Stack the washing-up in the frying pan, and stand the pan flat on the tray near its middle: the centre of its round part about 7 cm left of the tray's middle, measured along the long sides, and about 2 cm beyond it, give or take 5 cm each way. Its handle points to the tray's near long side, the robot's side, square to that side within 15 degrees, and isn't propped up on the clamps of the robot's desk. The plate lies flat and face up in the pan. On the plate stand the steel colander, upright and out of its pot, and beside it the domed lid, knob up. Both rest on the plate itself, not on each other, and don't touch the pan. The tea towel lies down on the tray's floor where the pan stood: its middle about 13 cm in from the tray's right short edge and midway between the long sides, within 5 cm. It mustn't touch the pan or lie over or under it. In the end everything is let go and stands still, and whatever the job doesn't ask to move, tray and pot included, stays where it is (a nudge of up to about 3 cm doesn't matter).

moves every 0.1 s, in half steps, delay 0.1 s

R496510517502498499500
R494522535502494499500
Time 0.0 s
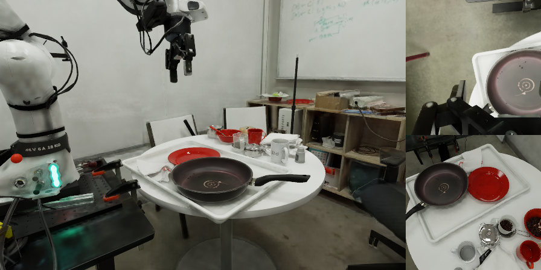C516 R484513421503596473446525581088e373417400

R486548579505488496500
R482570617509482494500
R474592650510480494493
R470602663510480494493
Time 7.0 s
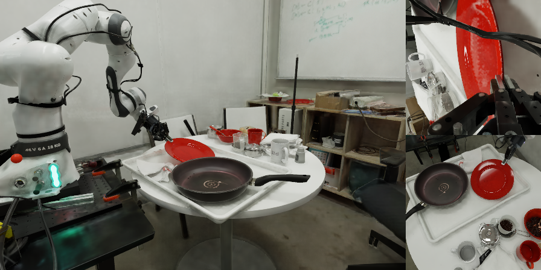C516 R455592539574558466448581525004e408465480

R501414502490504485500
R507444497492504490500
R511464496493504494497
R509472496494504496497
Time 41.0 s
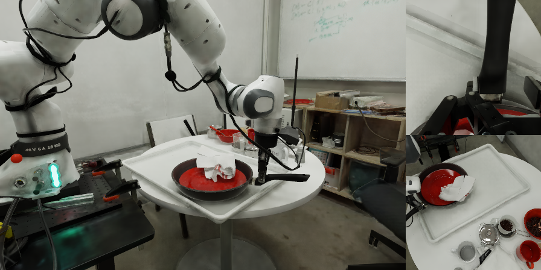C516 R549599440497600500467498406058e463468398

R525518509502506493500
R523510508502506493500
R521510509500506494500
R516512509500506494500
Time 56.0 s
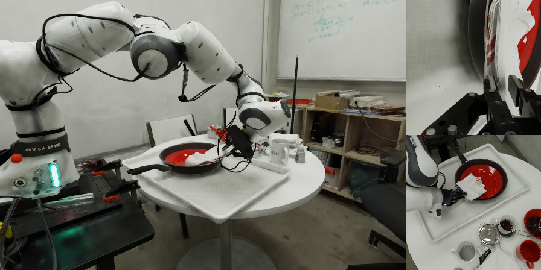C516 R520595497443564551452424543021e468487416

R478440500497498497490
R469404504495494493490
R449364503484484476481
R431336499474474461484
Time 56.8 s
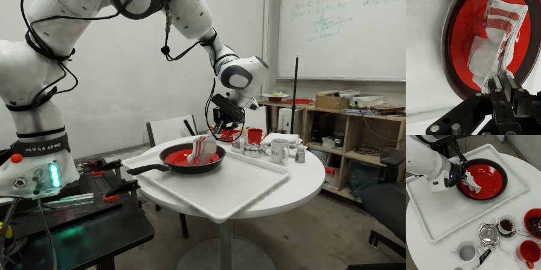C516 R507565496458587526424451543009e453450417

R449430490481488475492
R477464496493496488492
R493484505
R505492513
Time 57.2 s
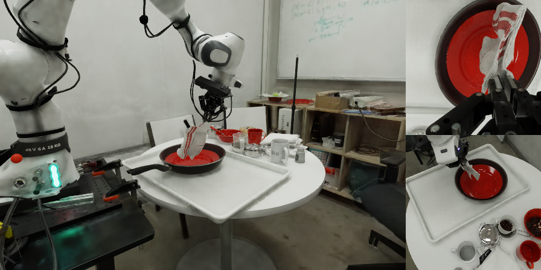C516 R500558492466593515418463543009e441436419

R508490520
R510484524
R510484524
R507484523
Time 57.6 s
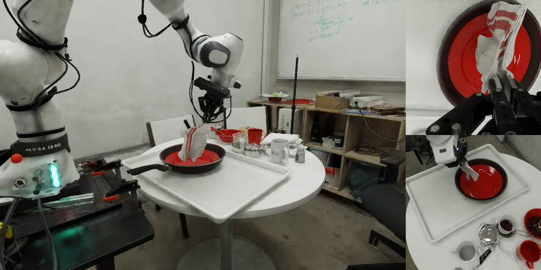C516 R500558492467593516417463543009e440436419

R506488519
R501492514
R498498507
R497502503
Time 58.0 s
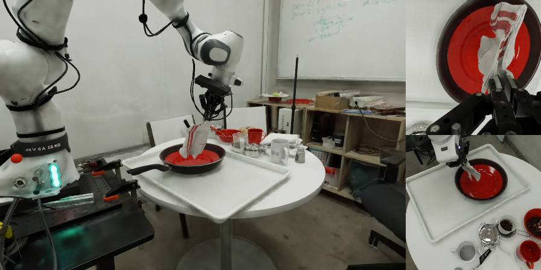C516 R502556494468593517417464542009e440436419

R496504501
R496502501
hold
hold
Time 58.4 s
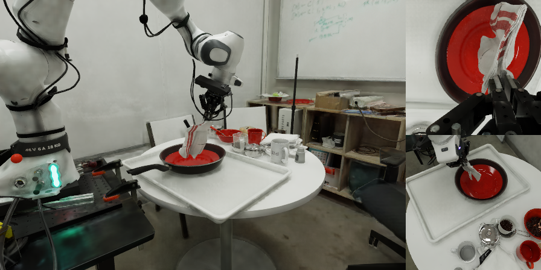C516 R501557495467593517417463542009e441436419

hold
hold
R498500484499492498492
R496500467499484498492
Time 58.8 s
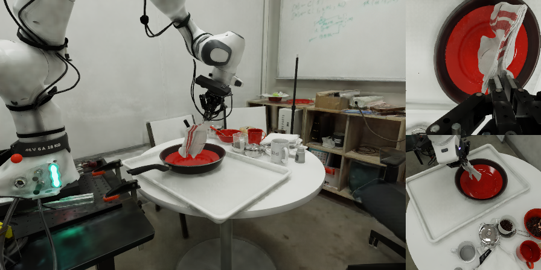C516 R501557495466592517418462543009e441437419

R491500422500464496492
R486500379500444494492
R482502335498428490492
R476502309497418488492
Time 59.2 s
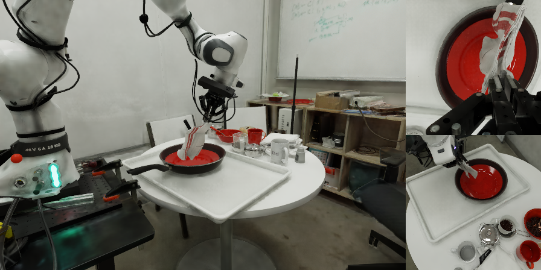C516 R501557486463592514413461529009e441436417

R476510299497416486492
R476516294495416487492
R483534300495422487492
R494548306496426489492
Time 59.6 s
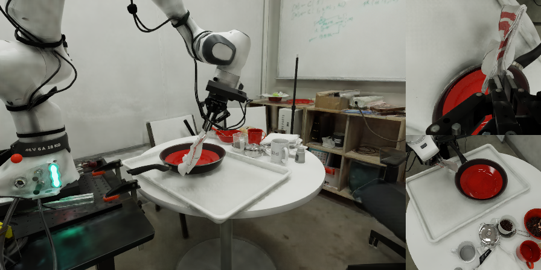C516 R500560460464593501407464494009e437433411

R518568344497436488492
R538584379499444487492
R561588459500460489492
R578590523501472491492
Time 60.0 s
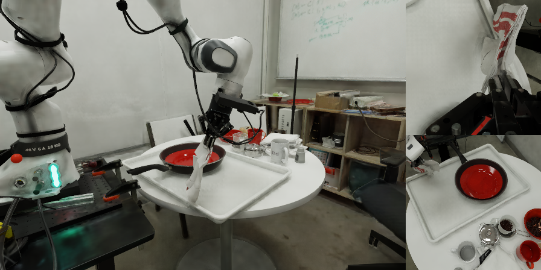C516 R503568437468594490411466470009e438433406

R596586567502482493492
R608586588500486494492
R614584592498492494492
R613582589497494497492
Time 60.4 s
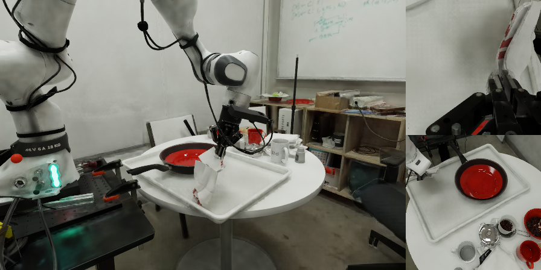C516 R515579447470595490413469462009e450446409

R609580584495496498492
R609578579495496498492
R604580573494496496492
R599580570494496496492
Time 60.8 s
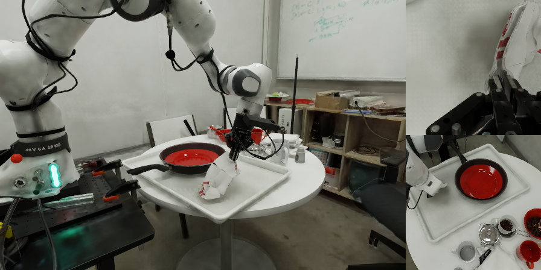C516 R526588459470595490413468462009e459460415

R589580561494496496492
R582578554494496496492
R570572541493496494492
R559564530493494494492
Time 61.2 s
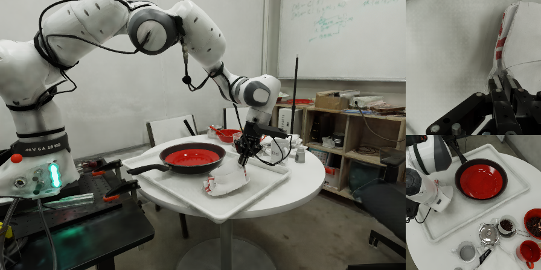C516 R537599469469595491413468463009e465478423

R545544516493494494492
R535526508493492494492
R528512500495492493492
R523504497495492493492
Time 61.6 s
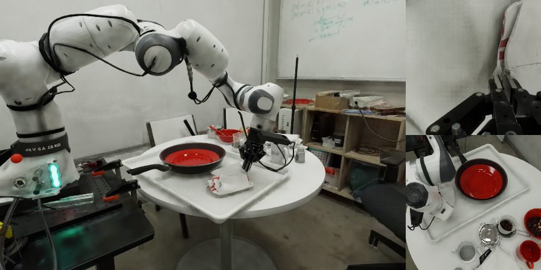C516 R540605472469594491413467464009e466488427

R518500497495490493540
R516500496493490494540
R510502498494490496540
R506504500497494497530
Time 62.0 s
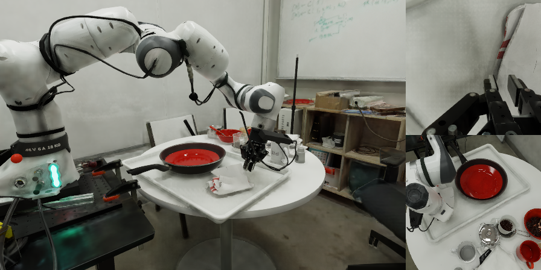C516 R542604471470595489413469463025e466489427

R502504499499496498521
R501504497500498500513
R503502497
hold
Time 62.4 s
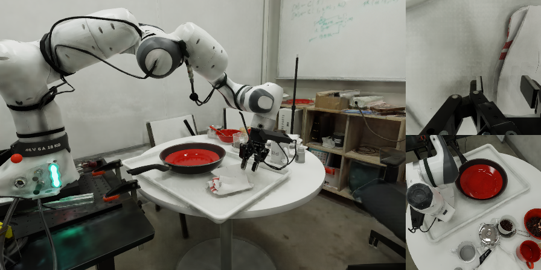C516 R543605471472595487413469461051e466490429

hold
hold
hold
hold
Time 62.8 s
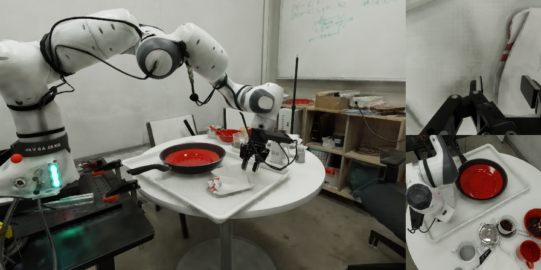C516 R543605471472595487413469461051e466490429

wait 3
R496480500
R495462498
R494424522505514496500
R491388542508526493500
R488384593516552485495
R485392631520572479495
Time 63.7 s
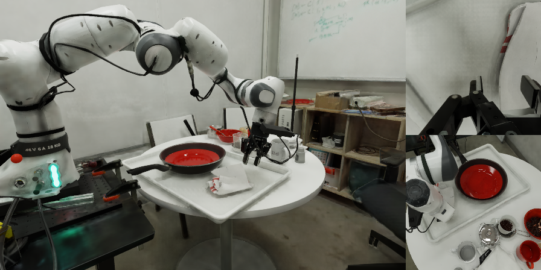C516 R545595477475596492409473468050e465484429

R486418654525588475492
R486440660526596473500
R492462654526600473493
R500476646526600473500
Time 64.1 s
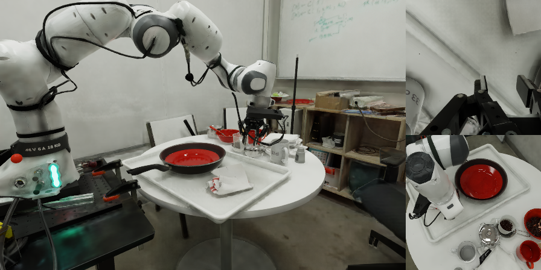C516 R548585499488599511401488501041e463476430

R511492631526602473494
R524504620528602472500
R531514606526600473493
R537520599528598474500
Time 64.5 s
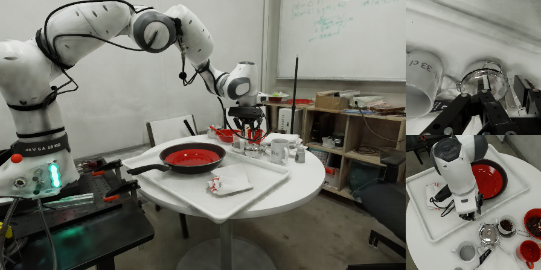C516 R551585524515596525414500552034e458475440

R535518578523578478500
R533516560519560482500
R529508534515540488500
R527500513510526494500
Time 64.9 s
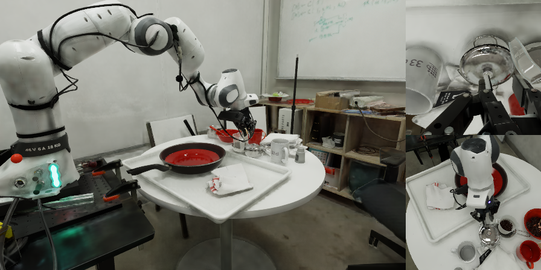C516 R553588535531592525434502575032e454478451

R523496499509516496500
R521496494507512497500
R517496493507510497500
R511500496506508498500
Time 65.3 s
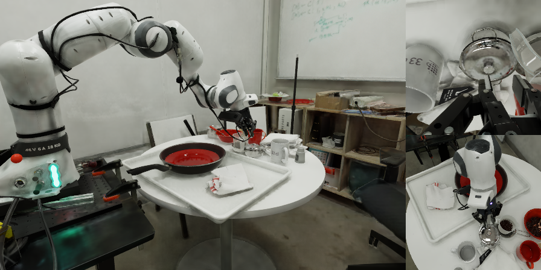C516 R555587535533591525437502578032e453480453

R507502497506506498500
hold
hold
hold
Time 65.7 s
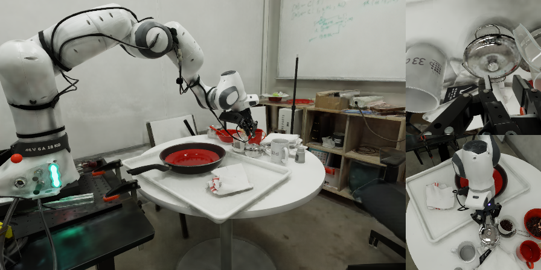C516 R557587535535590526440500580032e454481453

R496498500
R496498500
R496498500
R497498497
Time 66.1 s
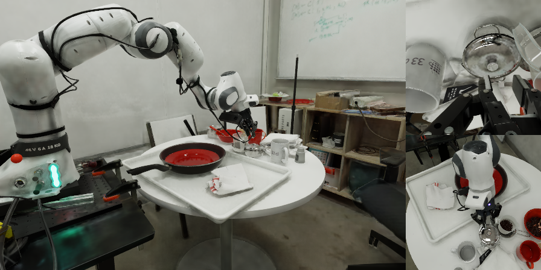C516 R557588535535590527440500580032e454481453

R497498497
R497498497
R497498497
R505516502
R513534506
R526558511
R538578519
R539574523
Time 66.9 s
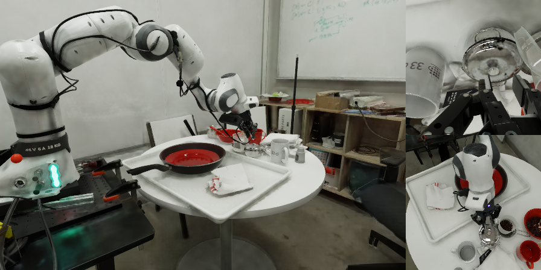C516 R557592535535590526440500580032e454486453

R537562522
R529538519
R523518515
R519506510
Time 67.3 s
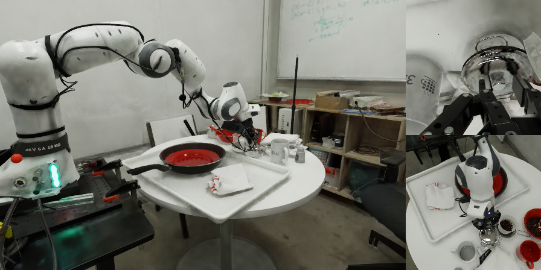C516 R560600537536589527441500581032e454496454

R513502506
R512504502
R510502503
R510500503500498500469
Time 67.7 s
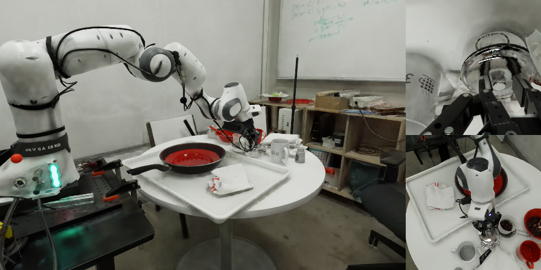C516 R561600538535590526440500580032e454499455

R507500502500500500469
R503500501501500502472
R501502502501500502481
R498502501501500502485
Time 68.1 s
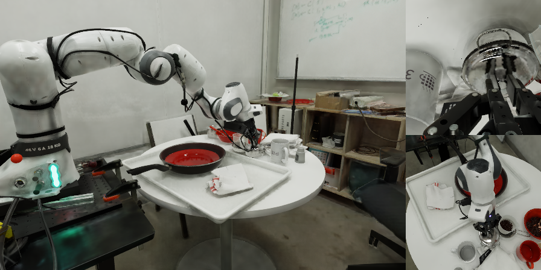C516 R562600538535590526440501580016e454501455

R497502499501500502485
R499482496501500502485
R498462494
R489428483
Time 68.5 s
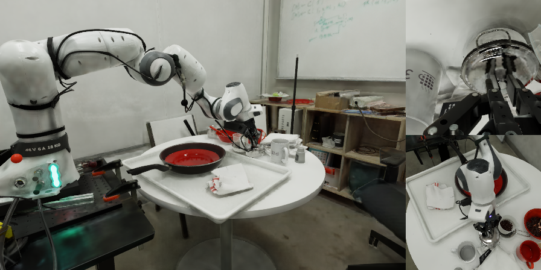C516 R562600538535590526440500580016e454499454

R478394472
R466384464
R457388457
R457418461
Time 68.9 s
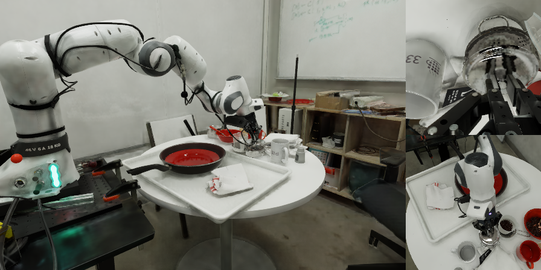C516 R562589537535590526440500580016e455491453

R461446466
R468468474
R477476479
R483478483
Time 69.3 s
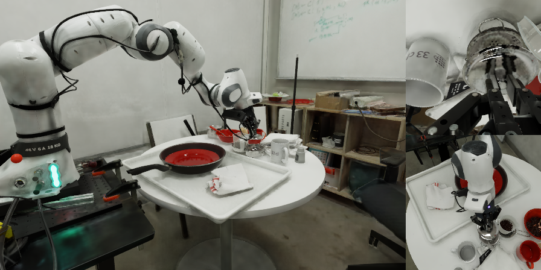C516 R559586534533591525439500580016e454481452

R488474485
R487478484
R483490483
R477506485
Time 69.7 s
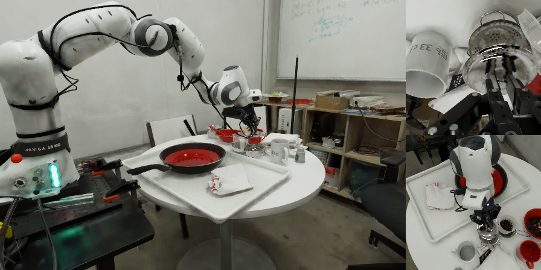C516 R560580534536589528440500580016e454478451

R477520490
R483526494
R490520497
R500510500
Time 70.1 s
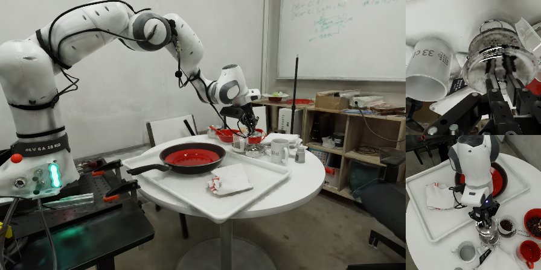C516 R557582532534590526439500579016e453475451

R506502504
R509498505
R509498505
R509498505
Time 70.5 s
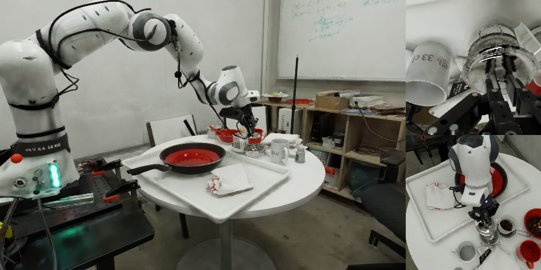C516 R556583532534590526440499580016e453475451

R509498505
R506500504
R506502504
R503506503
